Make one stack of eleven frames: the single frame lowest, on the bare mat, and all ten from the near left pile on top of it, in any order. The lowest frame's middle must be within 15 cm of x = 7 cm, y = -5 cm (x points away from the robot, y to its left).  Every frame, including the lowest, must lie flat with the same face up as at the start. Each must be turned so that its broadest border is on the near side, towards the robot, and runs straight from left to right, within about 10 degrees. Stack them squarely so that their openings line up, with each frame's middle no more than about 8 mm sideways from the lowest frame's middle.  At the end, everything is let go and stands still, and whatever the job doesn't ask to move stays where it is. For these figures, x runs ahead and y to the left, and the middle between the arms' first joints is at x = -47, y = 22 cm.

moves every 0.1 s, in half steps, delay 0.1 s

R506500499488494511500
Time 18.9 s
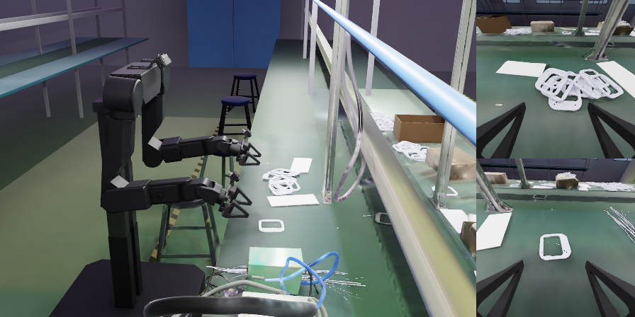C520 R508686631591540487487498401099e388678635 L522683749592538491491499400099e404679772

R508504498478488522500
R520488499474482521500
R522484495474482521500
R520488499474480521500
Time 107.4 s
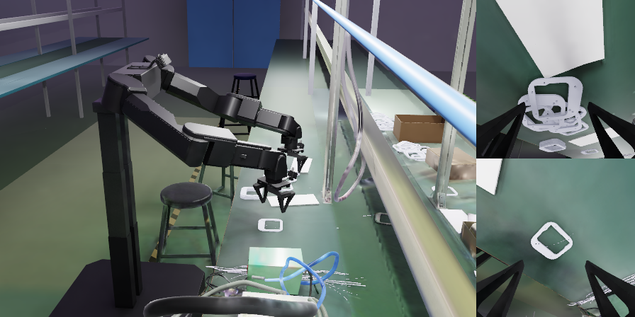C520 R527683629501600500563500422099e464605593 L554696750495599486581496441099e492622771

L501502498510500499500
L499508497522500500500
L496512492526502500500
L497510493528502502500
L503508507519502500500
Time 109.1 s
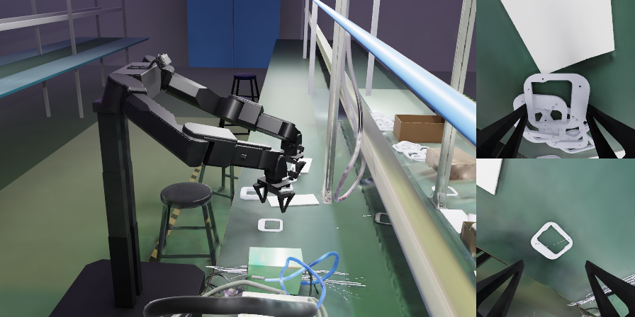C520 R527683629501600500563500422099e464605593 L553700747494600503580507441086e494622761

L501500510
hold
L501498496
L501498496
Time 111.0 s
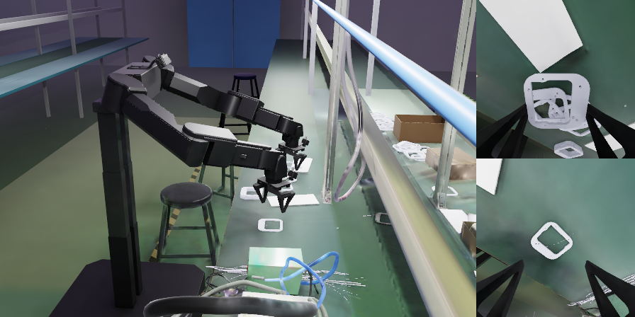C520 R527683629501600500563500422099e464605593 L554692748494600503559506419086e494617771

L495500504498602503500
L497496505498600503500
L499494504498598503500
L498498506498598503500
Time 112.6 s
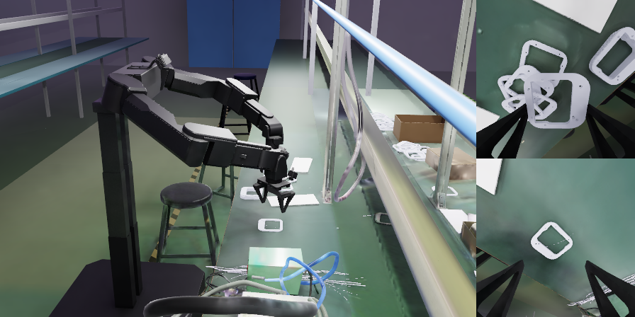C520 R527683629501600500563500422099e464605593 L531686723498600494409495458086e492608786

L441502430492540497500
L440502424492542497500
L439506426492542497500
L441508433492538497500
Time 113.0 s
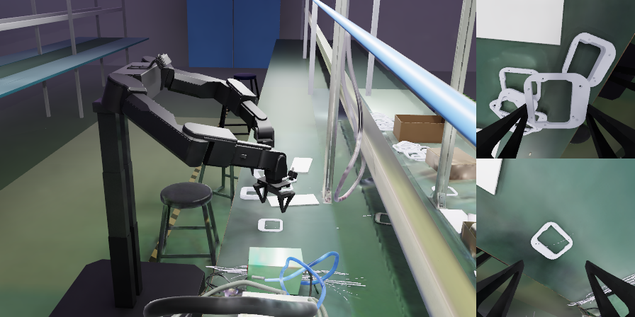C520 R527683629501600500563500422099e464605593 L522687712499599490401498483086e493608783

L458508455496524499500
L460512462497522501500
L461518465496524499500
L457518460496522499500
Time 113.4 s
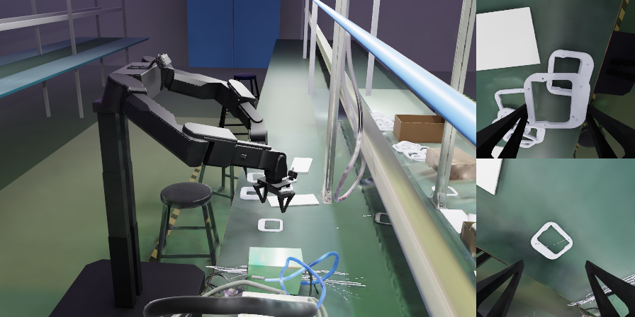C520 R527683629501600500563500422099e464605593 L517687705501599487400501500086e494609779

L461514465497518501500
L468522476498512503500
L477528485499506504500
L479532491e494532491
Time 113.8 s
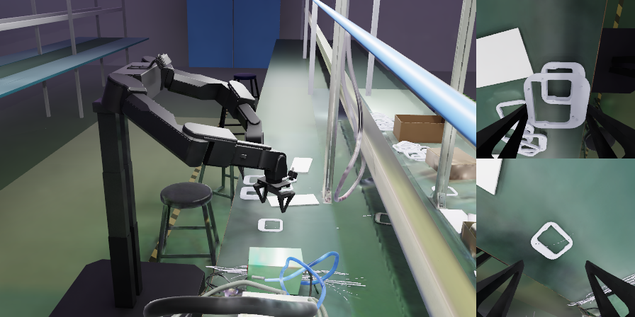C520 R527683629501600500563500422099e464605593 L514688700502599485400503509086e495610776

L482532491e494532491
L485524490
L493516488
L495516485
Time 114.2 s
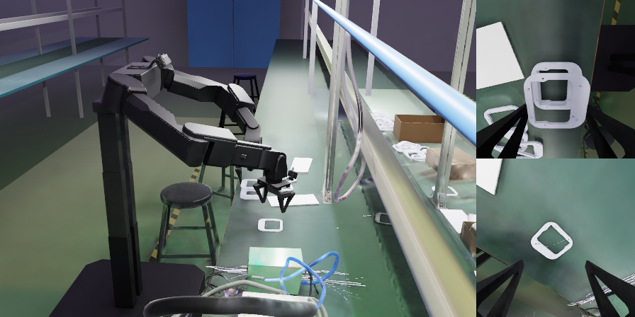C520 R527683629501600500563500422099e464605593 L512692701500599486401501511086e494613776

L493520486
L491518489
L489514491
L491510492
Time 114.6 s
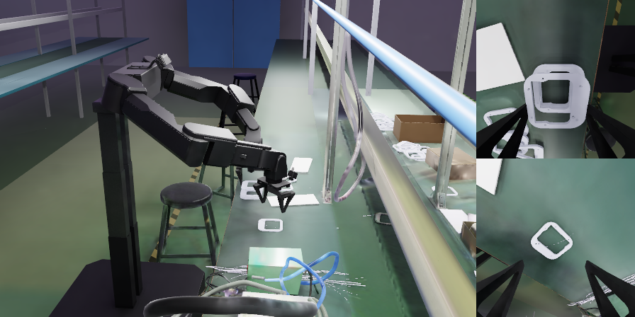C520 R527683629501600500563500422099e464605593 L512694700500599486401502511086e494613775

L489510491
L489510491
L491506492
L498502496
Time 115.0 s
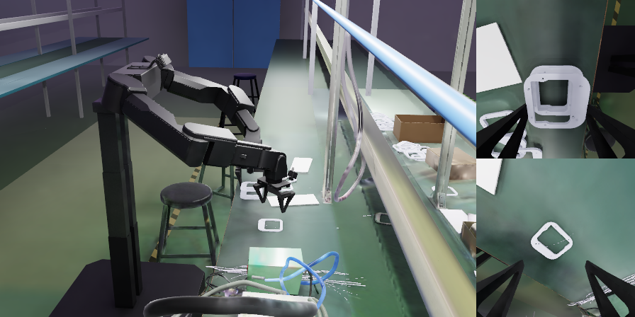C520 R527683629501600500563500422099e464605593 L511695699499599486401501511086e494614774

hold
hold
hold
hold
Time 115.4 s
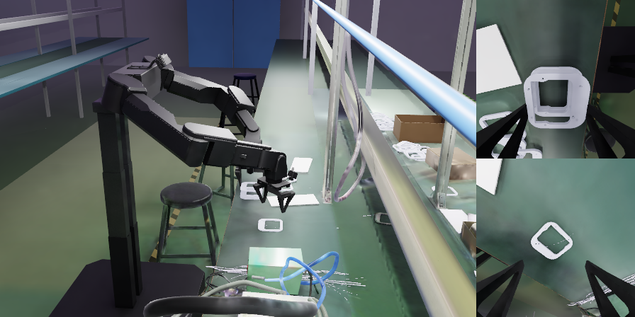C520 R527683629501600500563500422099e464605593 L511695699499599486401501511086e494615774

L498506496
L497510493
L496514492
L496508495
L497504501
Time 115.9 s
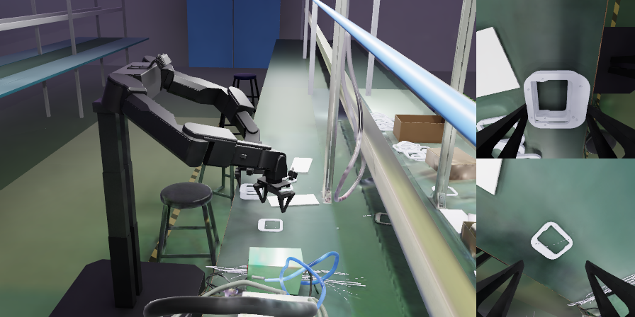C520 R527683629501600500563500422099e464605593 L510696698499599485401501511086e494616773

hold
hold
L501502503500500500515
L499502502500500500515
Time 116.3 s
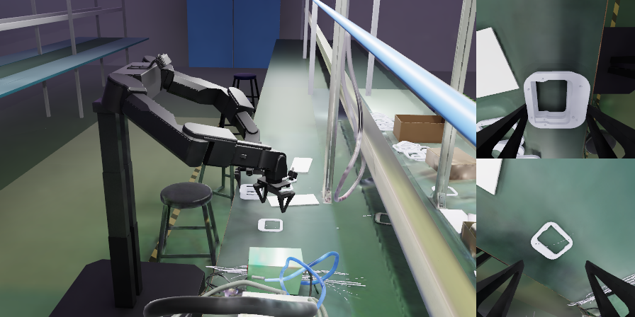C520 R527683629501600500563500422099e464605593 L510697698499599485401500511087e494616773

L501502503503500499511
hold
hold
hold
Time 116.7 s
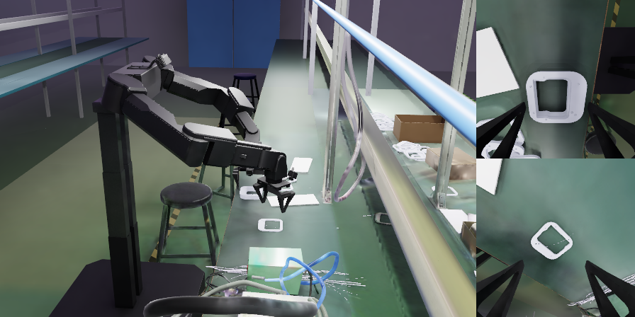C520 R527683629501600500563500422099e464605593 L510697698499599485401501511099e494616773

L503494499
L503488499
L504480498
L504474498
L504464498
L507450497
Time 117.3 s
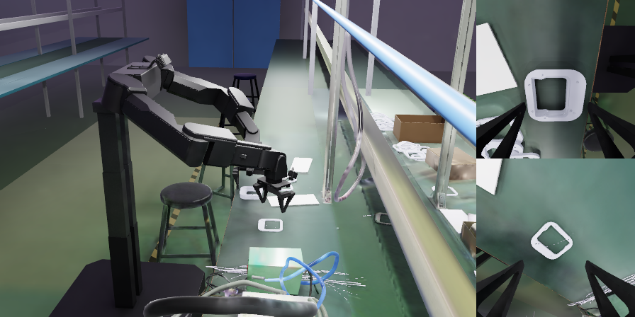C520 R527683629501600500563500422099e464605593 L510696698498599487401499510099e494615773

L523450520495510497500
L540458548494516498500
L554470567499508497500
L564480573502506494500
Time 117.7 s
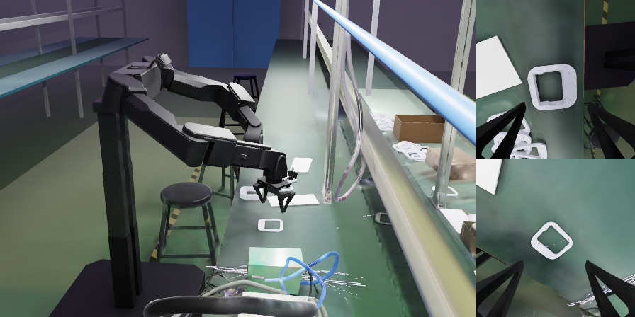C520 R527683629501600500563500422099e464605593 L511690701495599484402498521099e494611776

L558484572501512496500
L556484571501508496500
L561486574501508496500e493484529
L558488576499510497500e492488526
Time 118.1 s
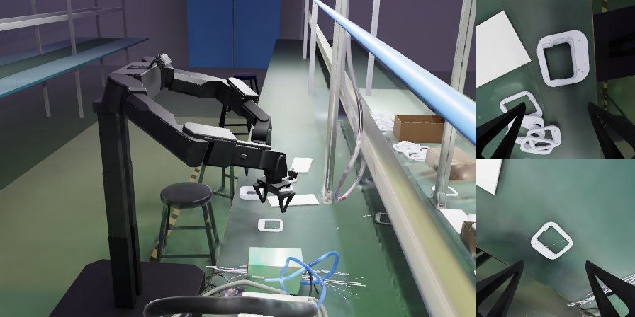C520 R527683629501600500563500422099e464605593 L519688713494599484405500533099e494606781

L557488566497504498500
L554494571499508497500
L556488571499510497500
L558482565497506498500
